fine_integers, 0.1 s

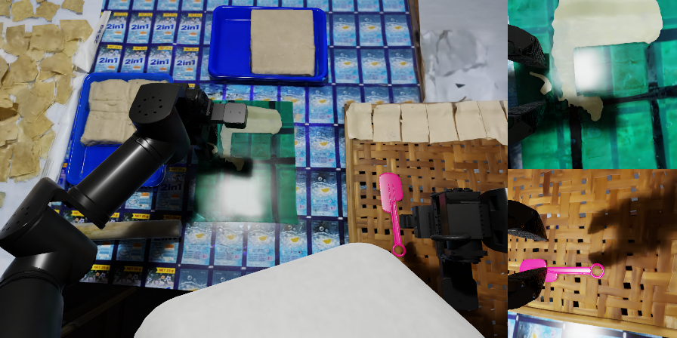R 268 -335 154, 17 -25 -95, 5 97 -24, 36. L 505 114 15, -3 -17 -99, -99 17 0, 45. Camera 155 17 871, 32 -1 -95, -4 -100 0
26850,-33453,15393,469,29454,-3659,3629,50524,11381,1498,19377,-23013,1692,4527

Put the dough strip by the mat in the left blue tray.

26834,-33432,15368,459,29449,-3658,3634,50413,11305,881,19348,-22982,1707,4470
